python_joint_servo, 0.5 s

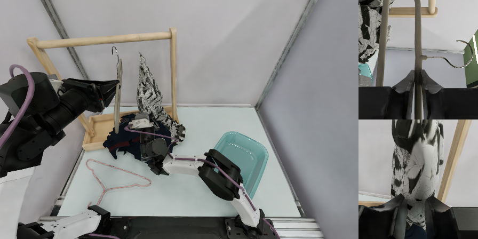R joints 63 126 90 75 48 -39, 376 130 335, 90 13 42, 8 -99 13, 23. L joints -21 66 108 -49 -5 -88, 268 183 552, 96 -27 -12, 10 -8 99, 11. Camera -111 -7 825, 67 0 -74, 1 -100 0
right.servo_j([1.094, 2.200, 1.562, 1.309, 0.841, -0.680])
right.gripper.move(0.023)
left.servo_j([-0.373, 1.156, 1.882, -0.855, -0.094, -1.533])
left.gripper.move(0.011)

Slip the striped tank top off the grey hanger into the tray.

right.servo_j([1.058, 2.385, 1.814, 0.944, 0.712, -0.770])
right.gripper.move(0.000)
left.servo_j([-0.256, 1.121, 1.863, -0.828, -0.094, -1.410])
left.gripper.move(0.000)
